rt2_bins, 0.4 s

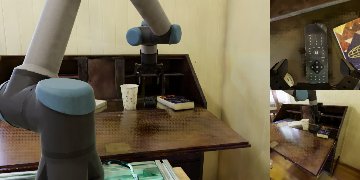R 606 -327 115, 20 -4 -98, -22 -97 0, 85. Camera -480 -62 280, 97 -17 -18, -18 -98 0

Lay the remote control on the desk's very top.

0 129 126 110 127 127 130 39
